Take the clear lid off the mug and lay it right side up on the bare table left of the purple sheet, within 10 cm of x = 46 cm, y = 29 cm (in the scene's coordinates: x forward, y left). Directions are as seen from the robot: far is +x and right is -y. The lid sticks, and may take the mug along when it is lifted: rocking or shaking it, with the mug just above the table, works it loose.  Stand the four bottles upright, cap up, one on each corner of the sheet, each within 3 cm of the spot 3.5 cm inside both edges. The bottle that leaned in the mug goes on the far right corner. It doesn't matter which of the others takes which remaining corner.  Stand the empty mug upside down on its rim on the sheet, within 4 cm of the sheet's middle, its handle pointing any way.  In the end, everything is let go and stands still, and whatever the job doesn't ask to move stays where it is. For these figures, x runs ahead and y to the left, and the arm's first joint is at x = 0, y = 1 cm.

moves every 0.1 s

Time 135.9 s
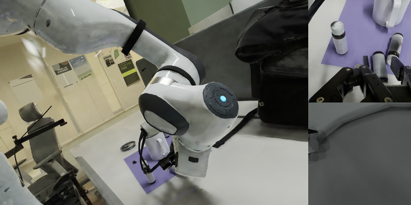C512 R482580391458559569585500552042e434447353

R506520504503500502500
R505517503
R505515503
R504514502
R504515501
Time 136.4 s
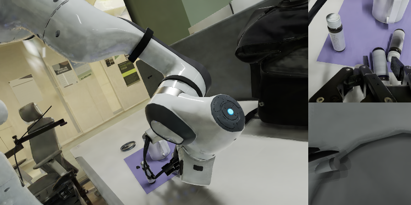C512 R482584392457558570585500552042e436452352

R504515501
R504513501
R504511501
R505509500
R505508500
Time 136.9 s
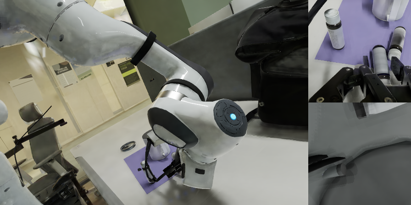C512 R483586392457557570585500552042e437453352

R504507500
R502505500
R501503500500500500460
R500501500500500500460
R500500500500500500461
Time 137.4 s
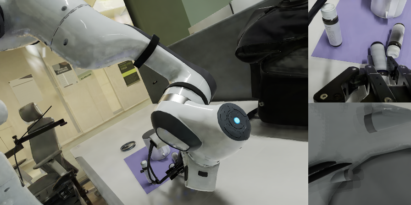C512 R484588393457557570585500552025e438455351

R499499499500500500471
R499499499500500500477
R499499499500500500478
R499499499500500500478
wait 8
R499493500
R499487500
R499475500496501498490
R499464500492502496490
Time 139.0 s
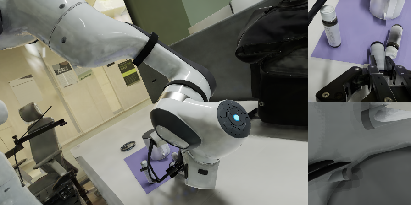C512 R484586392458558570585499552021e437453352

R500460501485505493490
R500461503479508491490
R499464506476510490490
R498466510475511489490
R499469511474511490490
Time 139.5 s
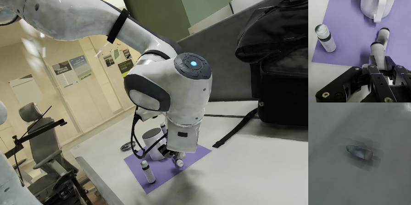C512 R488575394471577557589499546021e427436360

R500471511474512490490
R503474510474512490490
R505476508474511491490
R506479508473511491490
R509481508473511491490
